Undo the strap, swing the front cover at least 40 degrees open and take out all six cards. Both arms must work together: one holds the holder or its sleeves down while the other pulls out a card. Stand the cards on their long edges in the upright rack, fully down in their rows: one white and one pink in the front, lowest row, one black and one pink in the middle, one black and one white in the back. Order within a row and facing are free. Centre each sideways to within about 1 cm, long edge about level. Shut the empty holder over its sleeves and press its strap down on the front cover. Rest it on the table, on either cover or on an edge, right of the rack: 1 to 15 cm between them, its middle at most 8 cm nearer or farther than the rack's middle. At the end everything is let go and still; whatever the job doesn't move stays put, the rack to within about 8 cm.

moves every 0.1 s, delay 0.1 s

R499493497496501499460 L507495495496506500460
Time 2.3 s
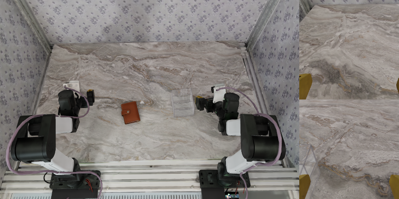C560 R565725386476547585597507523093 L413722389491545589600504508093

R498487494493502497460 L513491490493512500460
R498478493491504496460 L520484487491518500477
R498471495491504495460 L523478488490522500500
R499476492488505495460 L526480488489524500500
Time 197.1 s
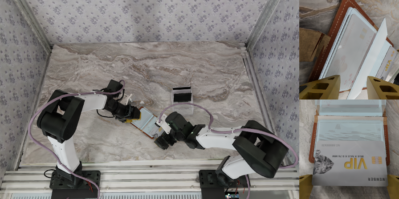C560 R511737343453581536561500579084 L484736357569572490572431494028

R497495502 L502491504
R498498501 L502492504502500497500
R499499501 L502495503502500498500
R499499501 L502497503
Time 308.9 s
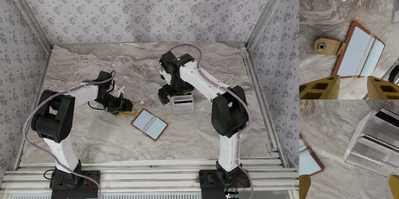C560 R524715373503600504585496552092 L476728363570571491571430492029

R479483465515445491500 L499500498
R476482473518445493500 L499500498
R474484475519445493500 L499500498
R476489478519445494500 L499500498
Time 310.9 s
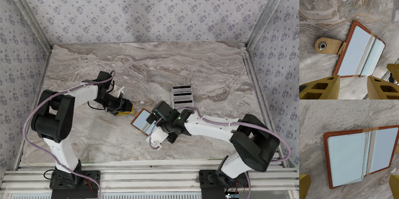C560 R506729345467590527427457553092 L476728363570571491571430492029

R498497501
R500497501
R500498500
hold
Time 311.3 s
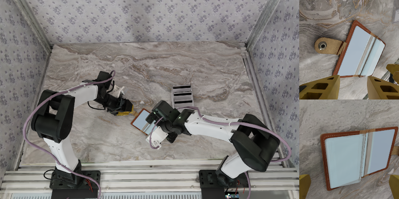C560 R506729346465590527428456553092 L476728363570571491571430492029

hold
hold
hold
hold
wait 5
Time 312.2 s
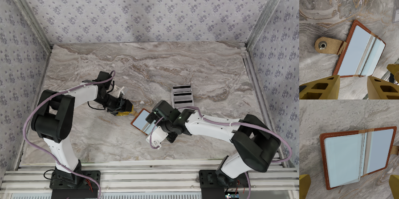C560 R506729346464589527428455553092 L476728363570571491571430492029

hold
R501500501500500500467 L506504498
R501500501500500500467 L512508495
R500507499500500500483 L517511494
R500514498 L522511497
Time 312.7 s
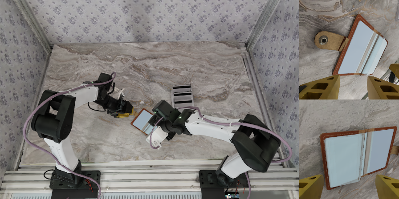C560 R506729346464589527428455553060 L476730360569571488571430494029

R500520498500501500500 L523510501504498499500
R499523499 L522511504505498500500
R496523502 L516513506505498500500
R494524503 L511514509506498500500
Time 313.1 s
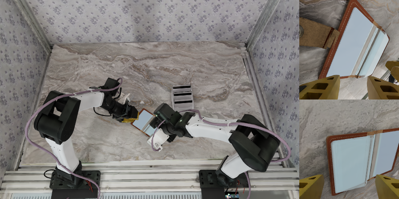C560 R507733345464589527428455553060 L482733356569571486571430495029

R491517505 L506517509505497501500
R489512507 L504519508504498501500
R489507507 L504516508504499501500
R487505508 L504512509504499501500
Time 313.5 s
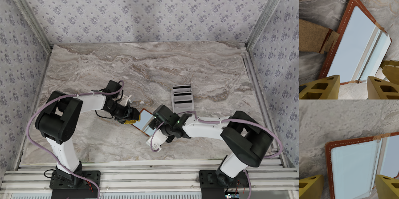C560 R505737346464589527428454553060 L484735355570570488570429495029

R487504508 L504509509505499501500
R488503508 L503508508504499501500
R491499506 L503508507504500502500
R494495504 L503507508504500502500
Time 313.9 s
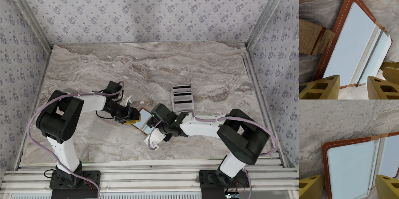C560 R503737347463589528428454552060 L484736356570570489570429495029

R495494503 L502506507503500502500
R496493502 L501504506
R496491503 L501503505
R496489503 L500503504
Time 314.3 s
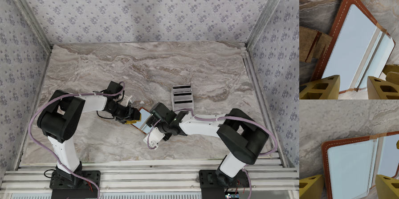C560 R503736348464589527428455553060 L484737357570571490570429493028

R495486503 L500503504
R495487503 L499503503
R495489503 L499503502
R495491503 L498503501
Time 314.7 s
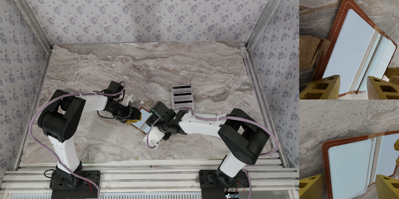C560 R503735348465590527428456553060 L485737357570571491570429493028

R495492504 L498502500
R495492503 L498502500
R495492504 L498502500
R495493503 L499502500
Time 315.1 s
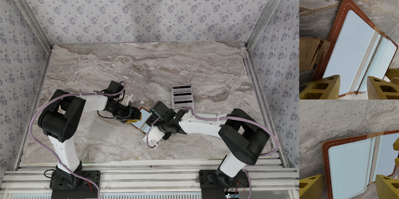C560 R503734348465590526428456553060 L485737358570571491570429493028

R496494503 L499502500
R496496503 L498502499
R496496503 L498502499
R496497503 L498502499
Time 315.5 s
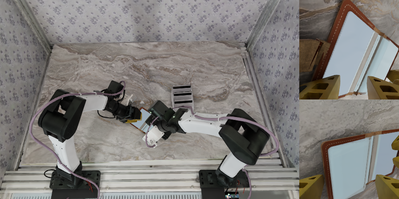C560 R502733348466590526428457554060 L485737358570571491570429493028

R496497503 L498502499
R496497503 L498502499
R496497503 L498502499
R496497503 L498502499
R496497503 L498502499
R496497503 L498502499
R497497503 L499502499
R497497503 L499502499
R497497503 L498502499
R494488505501501502500 L498502499
R491479508 L499502499
R486471513 L491487506
R484469514 L483472513
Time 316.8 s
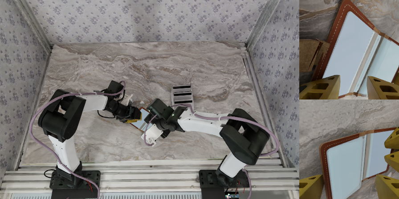C560 R499728350464589528429454554060 L485737358570571491571430493028

R492483509497501496500 L476470522500506501500
R500501503493501490500 L471471528501511500500
R509519496490501486500 L479478516500513499500
R509531496488501484500 L478483508498516499500
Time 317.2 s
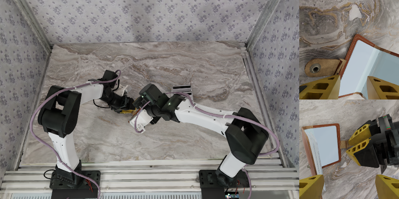C560 R487711359453580537436440548060 L477733370566575493575434490028

R507535498488501484500 L477482506497518500500
R508534498488501485500 L482480507498516498500
R506535499489501486500 L479478509498515498500
R508537499489501486500 L479478505497515498500
